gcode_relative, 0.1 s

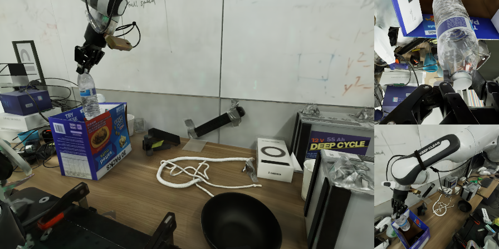R 484 428 379, -19 52 -83, -95 -30 3, 30. Camera 1 -245 416, 84 42 -34, 44 -90 -3

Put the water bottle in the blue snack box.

G91 G1 X0.5 Y-0.2 Z-14.5 A-0.1 B-0.2 C0.2 S0.0
